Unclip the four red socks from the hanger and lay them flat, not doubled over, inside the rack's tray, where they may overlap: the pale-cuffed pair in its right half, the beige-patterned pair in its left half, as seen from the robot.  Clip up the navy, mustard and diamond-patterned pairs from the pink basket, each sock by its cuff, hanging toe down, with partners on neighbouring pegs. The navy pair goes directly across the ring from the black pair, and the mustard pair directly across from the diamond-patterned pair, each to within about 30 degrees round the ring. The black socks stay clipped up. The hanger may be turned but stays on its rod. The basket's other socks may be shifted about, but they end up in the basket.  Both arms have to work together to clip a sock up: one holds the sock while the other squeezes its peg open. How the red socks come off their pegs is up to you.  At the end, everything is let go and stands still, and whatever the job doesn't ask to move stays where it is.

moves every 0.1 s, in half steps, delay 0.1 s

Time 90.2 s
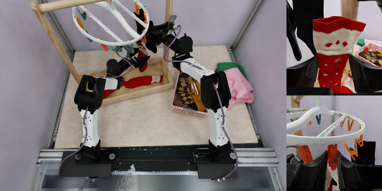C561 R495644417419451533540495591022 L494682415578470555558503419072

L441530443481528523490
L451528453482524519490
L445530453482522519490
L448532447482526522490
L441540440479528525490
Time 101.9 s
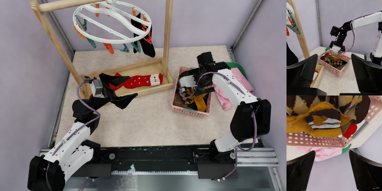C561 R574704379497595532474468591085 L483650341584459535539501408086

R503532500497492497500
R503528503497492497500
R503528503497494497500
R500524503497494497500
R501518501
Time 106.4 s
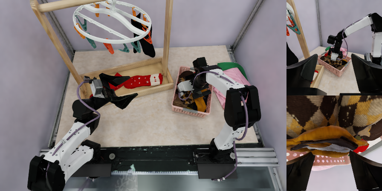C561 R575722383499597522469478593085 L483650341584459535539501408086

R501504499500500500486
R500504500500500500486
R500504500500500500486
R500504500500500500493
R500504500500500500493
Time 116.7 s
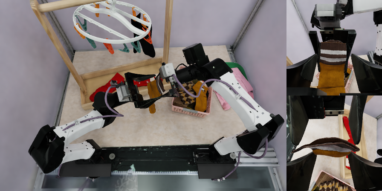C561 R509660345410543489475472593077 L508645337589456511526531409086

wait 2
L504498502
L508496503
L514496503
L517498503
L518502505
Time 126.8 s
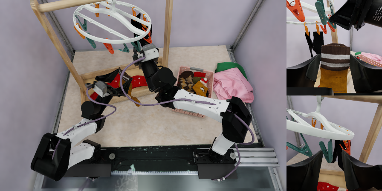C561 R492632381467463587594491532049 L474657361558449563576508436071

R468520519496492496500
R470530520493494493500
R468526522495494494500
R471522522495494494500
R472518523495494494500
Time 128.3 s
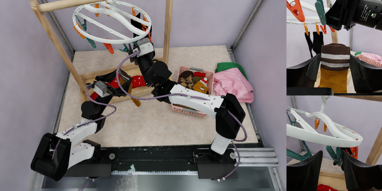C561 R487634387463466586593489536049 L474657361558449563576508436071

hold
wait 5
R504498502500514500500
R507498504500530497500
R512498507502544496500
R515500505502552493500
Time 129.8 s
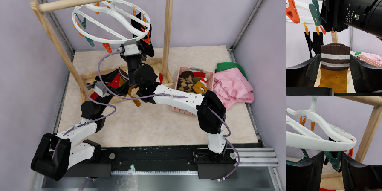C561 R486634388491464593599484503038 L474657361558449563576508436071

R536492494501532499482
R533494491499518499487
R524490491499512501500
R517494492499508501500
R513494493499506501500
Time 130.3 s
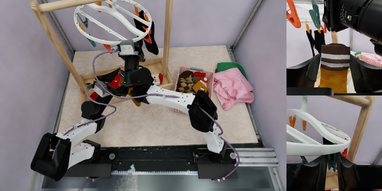C561 R489633388505463593598482488021 L474657361558449563576508436071

R509498495499504501506
R506500495
R515500508499490501500 L510492526499504499490
R528500521498476504500 L522484553499510499490
R529502525498472504500 L526478557500510497490
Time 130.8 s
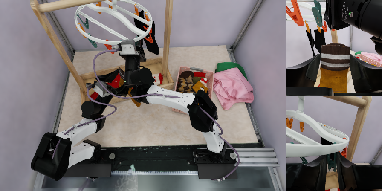C561 R491632388504462593598484489021 L476660364560452564575507434071

R531502534498466504500 L535456558507512493490
R524508540498460504500 L541442547512512489490
R506516536499458501500 L538440538515510489490
R503516538497454500500 L550450541510512490490
R503514541497452500500 L558458539509514489490
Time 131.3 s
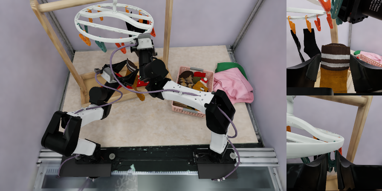C561 R499631394494462592599487502019 L482659376563454563572504431071

R499514534499456499500 L553458533510512490490
R502514540497452500490 L551466543506514492490
R500514541497448500490 L546470550504516493490
R495514530497454500490 L537466542507514493490
R494518522496458498490 L531476553506520495490
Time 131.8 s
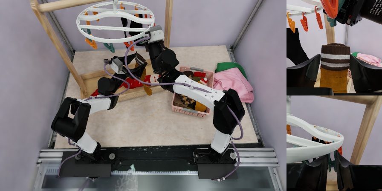C561 R503632404475463589597487522017 L492658385566453558567503426071

R491522514496462501490 L523484560503526497490
R494520508496470501490 L517476556504524496490
R490520501494474500490 L512478563503526497490
R489520497494482500490 L512478554503528497490
R489522494493486498490 L517474553504530496490
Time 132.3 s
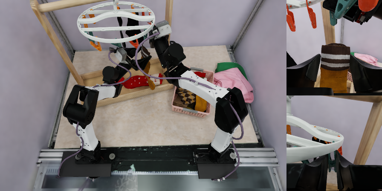C561 R504632408464462585593488534017 L497660397574454550556501417071

R490522493494488497490 L509480536503522497490
R492520494494490497490 L512482522502518496490
R492520494494490497490 L517474512504516496490
R492520494494490497490 L519468515507514493490
R492520497496492496490 L519472515504512493490
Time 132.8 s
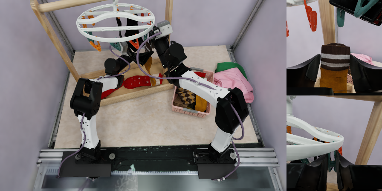C561 R504632407462462584592490537017 L501660404579454540546500411071

R492522500495496494490 L517478512503510494490
R493522504496498493490 L515476510503508494490
R494522505496500493490 L514472509506508495490
R497522506495502494490 L515474510504508493490
R497520506495502494490 L515478510503506494490
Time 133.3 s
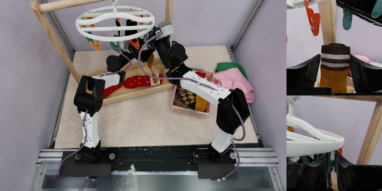C561 R503632406459462583591491540017 L503659408580452536541500409071

R497518506496502496490 L511480506503504494490
R500518508496502496490 L507480502504504496490
R500516506496502496490 L504478499504504496490
R500516506496502496490 L504478499504502496490
R497516506 L503478497
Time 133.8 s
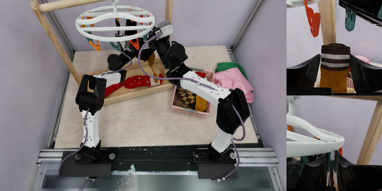C561 R503632406459462583591490540017 L504659409580452535540499408071

R498514504 L501478499
R498512504 L501480499
R500512506 L501482499
R500510506 L501490499
R500508503
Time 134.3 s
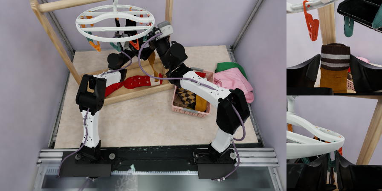C561 R503633407459463583591490540017 L504657408580451534539501408071

R497508503
R499506501
R500506503
R500506503
R500504503
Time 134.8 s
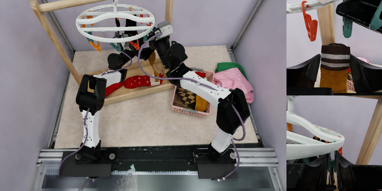C561 R503633407459463584591490540017 L505656408580450533539501408071

R499506501
R499506501
R499504501
R499506501
R499506501
R499506501
R499506501 L502498493500502500490
R499504501 L503494486
R499506501 L505490482
R499506501 L503492483
R500504503 L503488480499504501490
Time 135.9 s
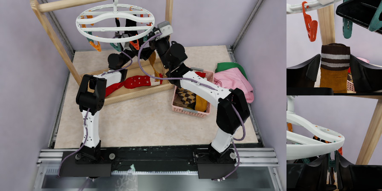C561 R503633407459463584591489540017 L505656408580450533539500408071

R499504501 L502486476
R499506501 L501482472500504500490
R499504501 L502480470
R500504503 L501474472
R500504503 L498470474
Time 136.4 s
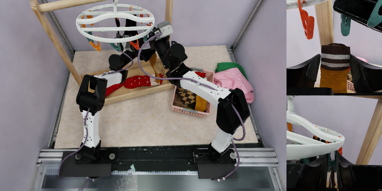C561 R503633407459463584591489540017 L506658407580451533538499407071

R499504501 L497472476
R497504500 L496476479
R499504501 L496478481
R499504501 L499484487
R499504501 L502498496
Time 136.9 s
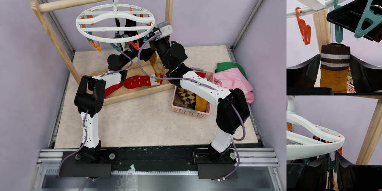C561 R503633407459463584591489540017 L506653404580449532537501407071

R499504501 L501510501
R499504501 L503510503
R500504503 L503510503
R499504501 L503510503
L503510503
L503510503
L501510504
L503510503
L503508503
L504508504
L507508504
L504500504
L503492503
L500478503
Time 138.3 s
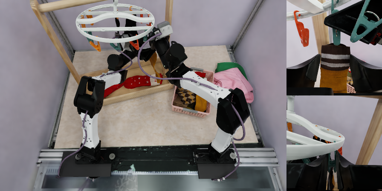C561 R503633407459463584591489540017 L506653404580450532537500407071

L500462503
L499460501
L496456498
L495456494507502499490
L495456491509502497490
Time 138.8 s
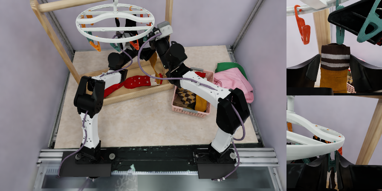C561 R503633407459463584591489540017 L507654405581452534537497407071

L495456491509500497490
L493454493510500496490
L493460493509500497490
L493466493509500497490
L496480493
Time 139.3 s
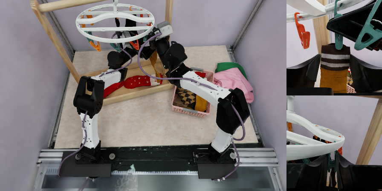C561 R503633407459463584591489540017 L507650404581451532536499407071

L500494497
L501504501
L500506503
L500506503
L500506503
L501506501
L501506501
L501506501
L500506503
L500506503
R496502498500492500514 L500506503
R493504498500484500510 L501506501
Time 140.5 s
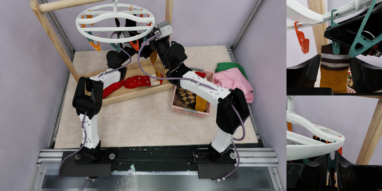C561 R503633407459464584591489540018 L507648403581450531536500407071

R490502495500476500515 L501504501
R490488493501470507506
R492484491501466510512 L496494504
R489486488498462510508 L494494503
R489484485498470510506 L496492501
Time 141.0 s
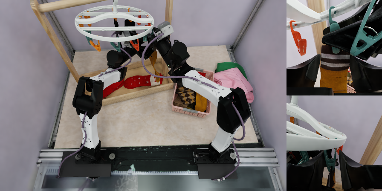C561 R503636408447466578585486551039 L507650404582452530535500406071

R488482484498478510500 L496492501
R491480484501486510500 L497492500
R493478487501490510500 L496492501
R495484486501492510500 L496498501
R495490486501492510500 L496504501
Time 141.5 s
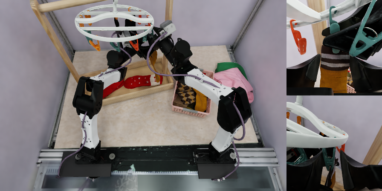C561 R502637408442467575581486557039 L507650404582452530535500406071

R496496487501494510500 L497510500
R495500489500494508500 L497516500
R496498490501494507500 L497514500
R496492490501494507500 L499510501
R496488490501496507500 L500508500
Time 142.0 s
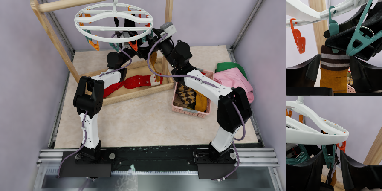C561 R502639408442466574581488558039 L506651404581450531536501407071

R497486491501496507500 L500506500
R497486491501496507500 L500506500
R497486491501496507500 L500506500
R497486491503496506500 L501506499
R496486493503496506500 L501506499
R497486494 L500506500
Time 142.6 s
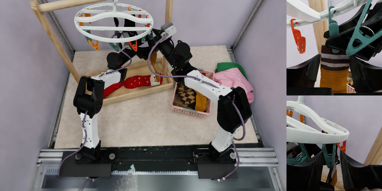C561 R502639407442466574580489558039 L506651404581450531536501407071

R497486494 L501506501
R497484494 L501506501
R500484494 L501506501
R500486494 L501506501
R502486496 L501506501
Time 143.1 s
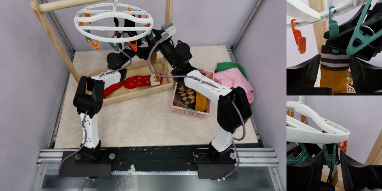C561 R501639407441466573580490559039 L506651404581450531536501407071

R502486496 L501506501
R503486497 L501506501
R515490484503498503500 L501506501
R527492467503494503500 L501506501
R543500446501492501500 L501506501499500501514
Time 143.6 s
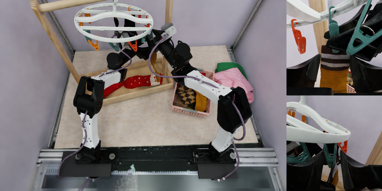C561 R501640406440466572579490560039 L506651404581449531536501407071

R556502434503490500500 L501504501499500501513
R550492451506494503500 L501504501499500501511
R554498461496504501511 L503504500
R559500467486514502511 L503504500
R572512463473522498516 L480518491497498506500
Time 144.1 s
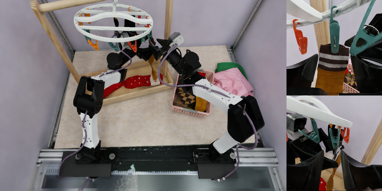C561 R507644395435469570575490566046 L506651404580449532537500407083

R582522465463530496509 L458532482494496508500
R582524473461534496514 L445540459491494508500
R577530480461536496509 L439520434497494508500
R564532487465534495507 L442490429505496506500
R563536488466532493509 L455472414511498503500
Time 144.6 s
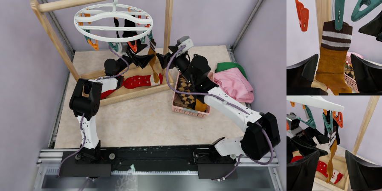C561 R518649387442487581581499558065 L500662399581458540540490409083

R561536486468532495509 L468472407514500503500
R564528484470532495506 L474486401511500506500
R566518480472532496509 L478482400513500505500
R566516480473530495509 L484474398515502505500
R566512480475530496507 L486472398518502505500
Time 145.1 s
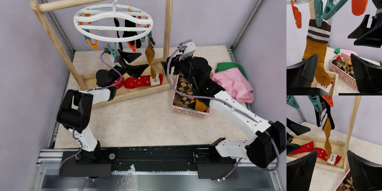C561 R527660382454511588589506546081 L493660382581459542541490409083

R566506480475532496505 L485470399518502505500
R566496480476532498505 L485474399515502505500
R564488481479532498500 L482480405513502505500
R564484481480532499500 L478486409508502506500
R566486480482532498500 L476492413504504507500
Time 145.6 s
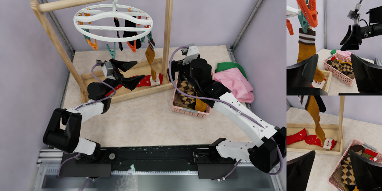C561 R535668376466532588594508533086 L489653362581454537541498409083

R567488481480532497500 L476500416503504509500
R567488481480532497500 L477500414500504511500
R570488481480532497500 L483504415497506514500
R569490482480532497500 L486506415494506517500
R579500479475536494500 L496518446492504515500
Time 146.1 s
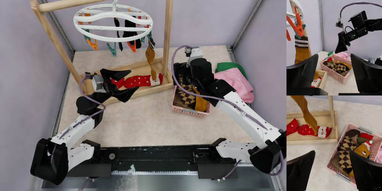C561 R542673370477550584597509521086 L483646344581452534540503408083

R583506474471538492500 L505536479487504515500
R582510473469540490500 L511550509484504515500
R576514476471536489500 L515554519483504514500
R567510478476532489500 L511544512490504512500
R553498489486526491500 L511534503494504511500
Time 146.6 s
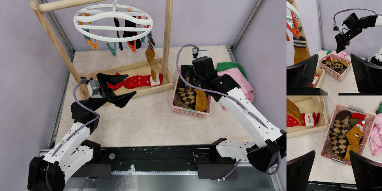C561 R552679364491567574600507505086 L482647341582455535540501408083

R547488494492524494500 L506522497498502507500
R542482499496522493500 L504512499
R541482503497520494500 L503506497
R539480504499520493500
R538480506500518494500 L500496497
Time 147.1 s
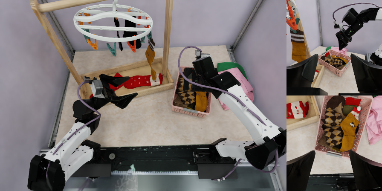C561 R556683360499576565600504497086 L483651342584459536539500408083

R535478508500518494500 L499496499
R535478508500516494500 L499496499
R531476510503516494500 L499496499
R527474511506512495500 L499496499
R524472514507512496500
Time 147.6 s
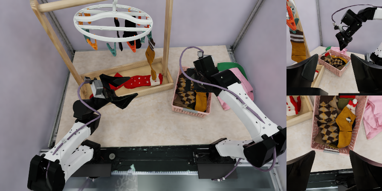C561 R559685358503580560600502492086 L483651342584459535539501408083

R521470516510510496500
R519468518510510496500
R518468519511510498500
R518468519511510498500
R516472518511508498500
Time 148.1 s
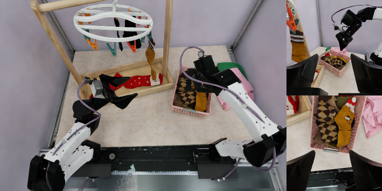C561 R560684358504580560600502491086 L483650341584459535539501408083

R514482512507506496500
R508492506504504496500
R504496504
hold
hold
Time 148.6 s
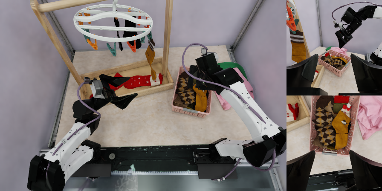C561 R562681360508578563599500487086 L483650341584459535539501408083

hold
hold
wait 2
R503526509490502493476
R507550516481504482476
R512572522470506474460
